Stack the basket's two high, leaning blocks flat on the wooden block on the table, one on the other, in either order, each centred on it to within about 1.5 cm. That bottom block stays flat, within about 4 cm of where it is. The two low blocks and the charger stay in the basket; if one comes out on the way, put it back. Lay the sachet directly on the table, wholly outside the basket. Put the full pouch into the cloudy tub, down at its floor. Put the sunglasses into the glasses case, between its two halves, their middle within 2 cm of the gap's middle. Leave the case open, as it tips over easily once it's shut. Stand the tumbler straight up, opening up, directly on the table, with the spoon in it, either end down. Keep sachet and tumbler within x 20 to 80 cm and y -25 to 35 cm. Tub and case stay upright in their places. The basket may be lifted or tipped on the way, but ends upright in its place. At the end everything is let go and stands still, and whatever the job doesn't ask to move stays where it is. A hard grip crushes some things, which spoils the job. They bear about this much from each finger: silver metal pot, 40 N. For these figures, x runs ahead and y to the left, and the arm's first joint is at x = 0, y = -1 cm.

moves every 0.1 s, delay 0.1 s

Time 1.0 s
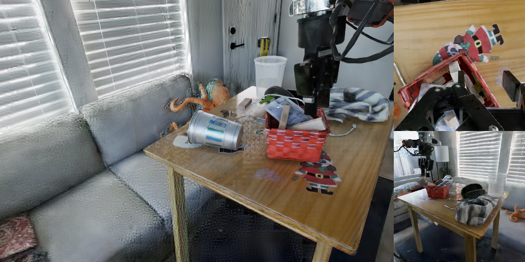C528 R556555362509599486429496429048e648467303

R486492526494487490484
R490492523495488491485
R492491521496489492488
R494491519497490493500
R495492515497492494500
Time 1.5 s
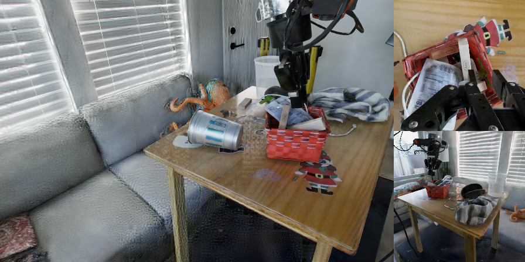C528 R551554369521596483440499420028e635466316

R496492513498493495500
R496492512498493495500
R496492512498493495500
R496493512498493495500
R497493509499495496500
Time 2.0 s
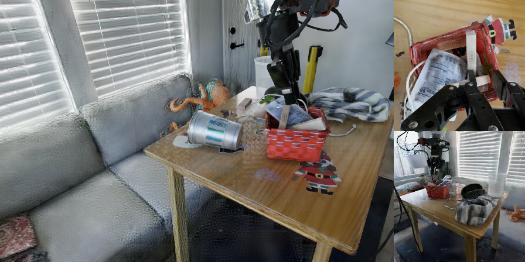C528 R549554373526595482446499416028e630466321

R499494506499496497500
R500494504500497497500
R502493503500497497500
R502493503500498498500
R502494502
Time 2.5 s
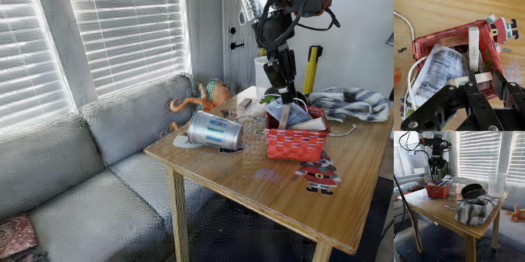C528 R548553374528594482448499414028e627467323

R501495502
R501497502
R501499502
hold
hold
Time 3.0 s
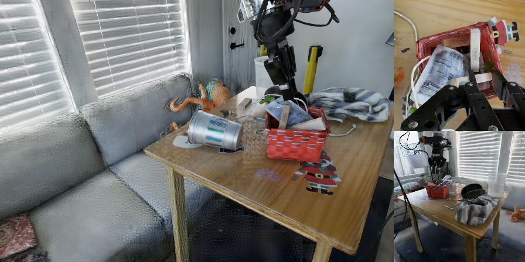C528 R548552375530594483450500414028e627467323

hold
hold
hold
hold
hold
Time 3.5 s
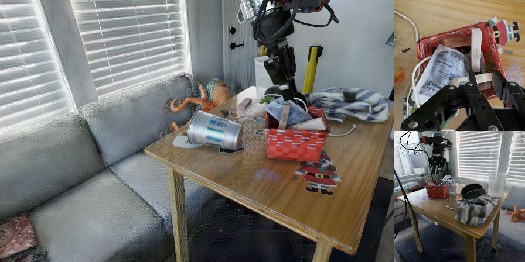C528 R548552375530594483449500414028e627467324

R505506496498499497500
R509513494496499495500
R514521492494498492500
R517527491492498491500
R513522493494498493500
R511518494496499495500
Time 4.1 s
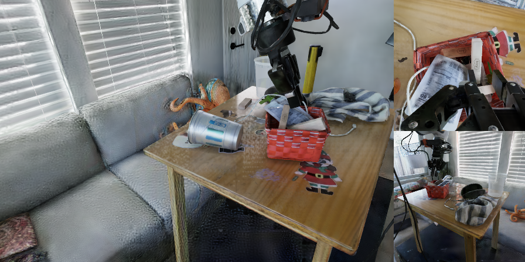C528 R552557373537590478451498413028e625468325

R509514495498499497500
R509512495
R510512495
R509514495
R509515495
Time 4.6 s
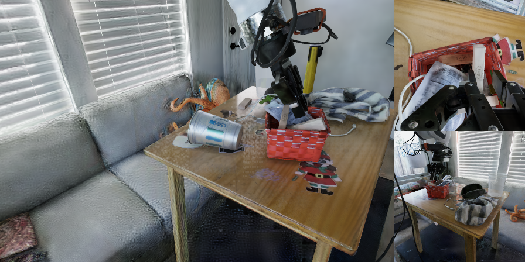C528 R554561371541588475452497413028e623468327

R507515496
R506514497
R506513497
R506513497
R506512497
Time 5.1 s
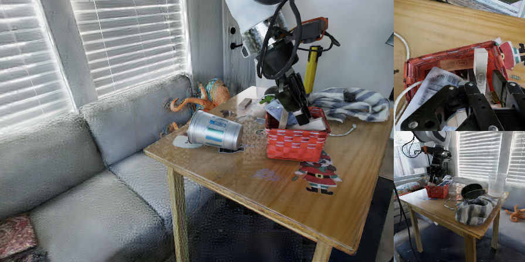C528 R556565370542587474452497413028e623468327

R505509498
R504507499502500502500
R503504499502500502500
R503503500502500503500
R503503500502500503500
R503503499502500503500
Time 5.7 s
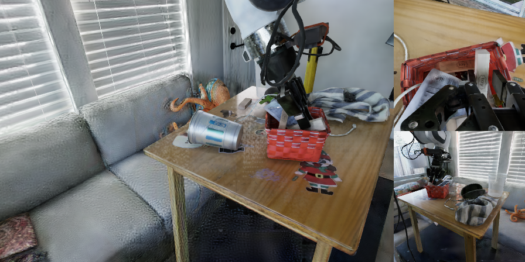C528 R557567370542587474452497412028e623468327

R503503499
R502502498
hold
hold
hold
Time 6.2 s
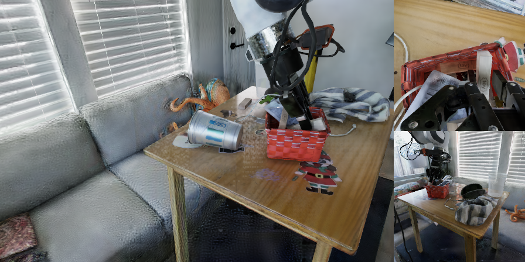C528 R558568370540588475452498412028e625468325

hold
hold
hold
R499500500500500500472
R499500500500500500472
R499500500500500500474
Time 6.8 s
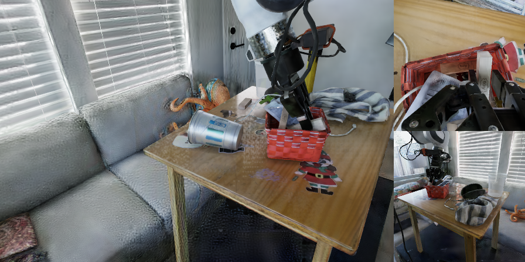C528 R558568370540588476452498412021e625468325

R499500500499500499483
R499500500500500499485
R499500500500500499485
R499500500500500499485
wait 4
R499490501
R499480501
R500465501
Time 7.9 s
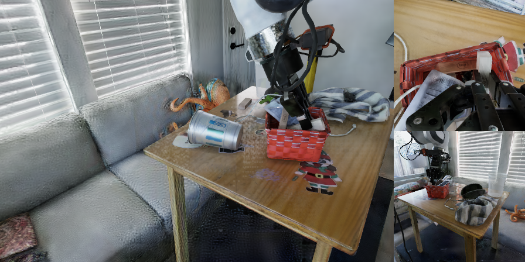C528 R557567370540588476452497412015e625468325

R501453500
R499444513504502499490
R497440525509503497490
R496452538514504496490
R494467544516505494490
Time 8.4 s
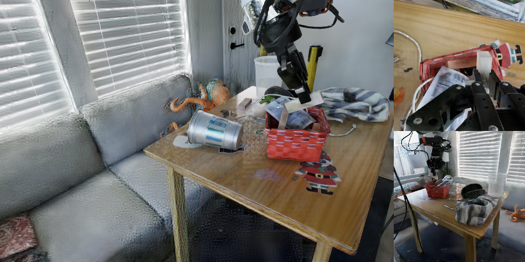C528 R556551374541589479452502412015e625468325

R492481544515506494490
R490493545515506493490
R488499547515506493490
R488501545515506493490
R486503545516506494490
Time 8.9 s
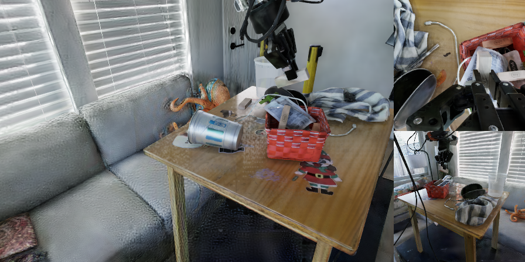C528 R553545390545589495448522417015e620469329

R485504546517506494490
R485505545516506495490
R484507547517505496490
R483509549517505496490
R484509548517505496490
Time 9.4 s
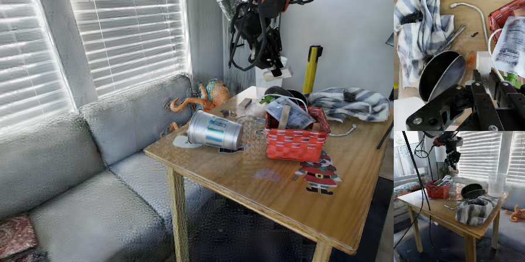C528 R549547407552585509446541426015e612473337

R484510548517505496490
R483511548517505496490
R484511547517505496490
R483514547517505496490
R483516548517505497490
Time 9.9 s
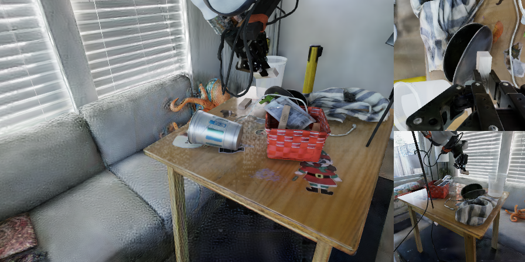C528 R545551423558578523446559440015e604480343

R483517548517505497490
R484520547516504497490
R484523545515504497490
R484526543515504497490
R485528538513503497490
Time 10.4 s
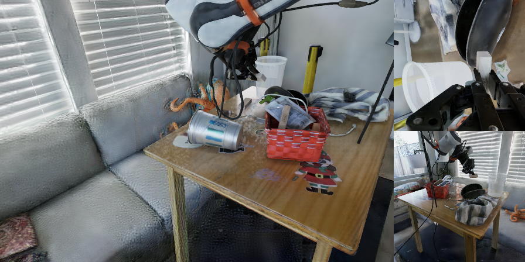C528 R541559439564569534447572455015e595489350

R487527532511503498490
R489524526509502499490
R490519522508501500490
R492512517506501500490
R494510512505500501490
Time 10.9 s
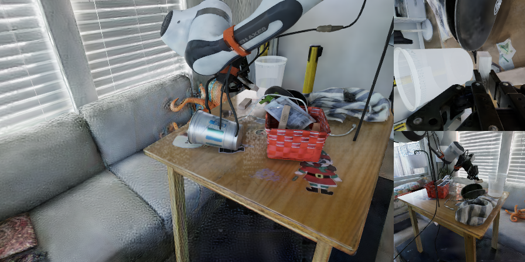C528 R539569448568562539448578465015e587498354

R495509508503500501490
R496508506
R496508505
R496509505
R497509505
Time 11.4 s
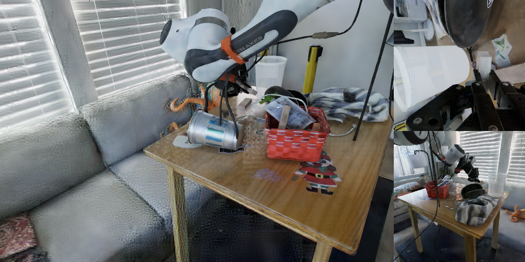C528 R538573450568562540448579466015e586501356

R497509505
R497506505
R498503505
R498501504
R498500504
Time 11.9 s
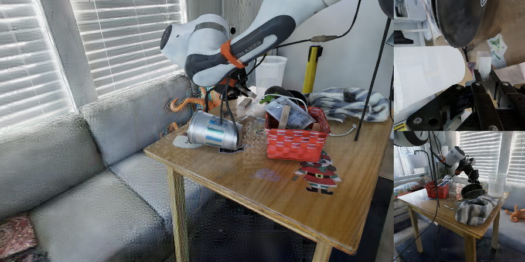C528 R538576450568561540448579466015e585502356

R497500504
R497500504
R498500503
R499500502
hold
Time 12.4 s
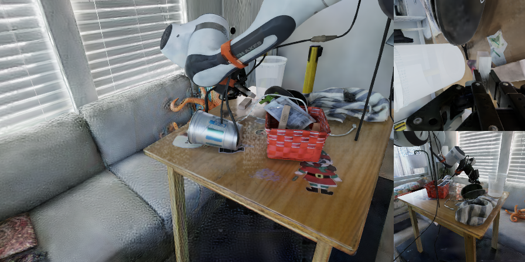C528 R537576451567562541448579467015e585502356

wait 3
R501507500
R502513500
R502513500
R503514499
R503512499
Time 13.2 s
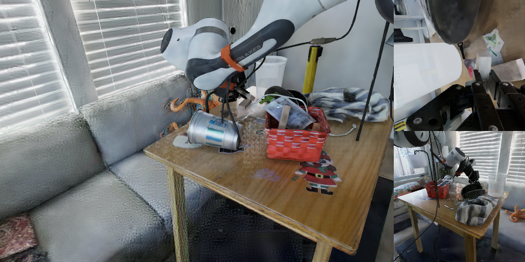C528 R537579451567562541448579468015e585503356

R503508499
R503504499
R503504498
R503504498
R503503498
R502502498
R502502498500500500514
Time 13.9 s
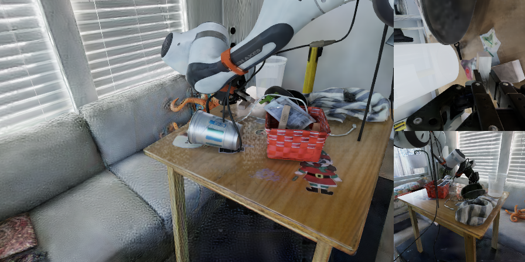C528 R537580451567561542448579468015e584504357

R502501498
R500499497499500502513
R498497496498500503507
R494499493497500504500
R492498491496500505500
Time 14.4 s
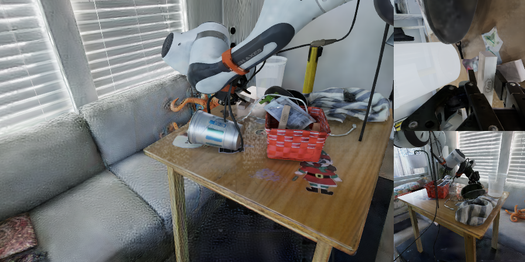C528 R537580452567561542448579468028e585503357

R490497489495500507500
R491497488495501506500
R494497489495501505500
R496497491496501504500
R498497492496501503500
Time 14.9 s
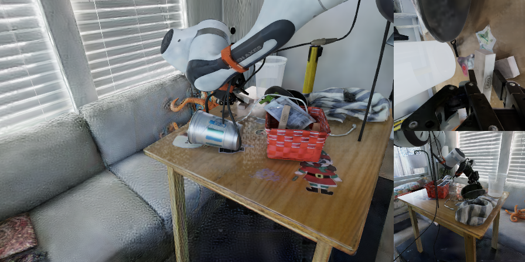C528 R535580451565564542445577467028e585503356

R498497493496501503500
R498497493496501503500
R499497494497500502500
R500497496
R501498498
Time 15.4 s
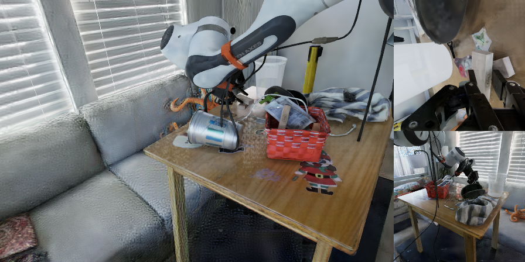C528 R534580449563566540443575466028e586502356

R502499499
hold
hold
hold
hold
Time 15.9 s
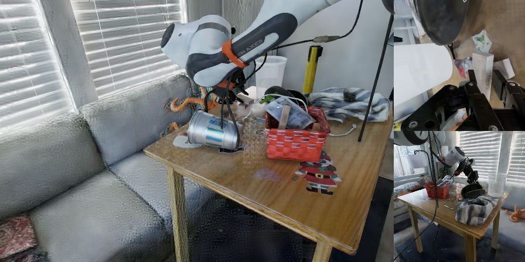C528 R534580449563567539443574465028e586501356

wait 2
R497487499498500503500
R495474497496500506500
R495461487493494506506
R495452478491488504506
R500457469491482500500
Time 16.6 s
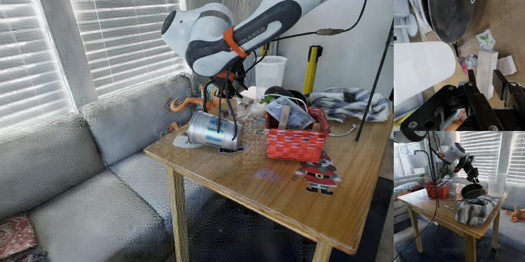C528 R533573448559571538442571460032e589497355

R504465463491478496500
R508475461492476494500
R511479462493475493500
R512480464494474492500
R513478466495474492500
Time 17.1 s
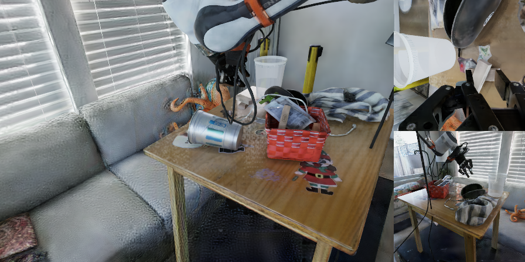C528 R533560434552574544459566437034e599483345

R513477467495473492500
R512477468495473492500
R512479469496473492500
R512480469496473492500
R511483470496473492500
